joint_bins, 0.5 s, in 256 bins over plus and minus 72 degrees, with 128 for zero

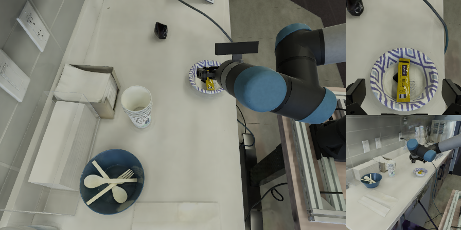R joints -187 -90 118 -133 -134 69, 481 -95 167, 10 -71 -69, -99 -14 0, 85. Camera 591 331 685, 3 -46 -89, -100 -7 0

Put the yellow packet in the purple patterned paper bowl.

done
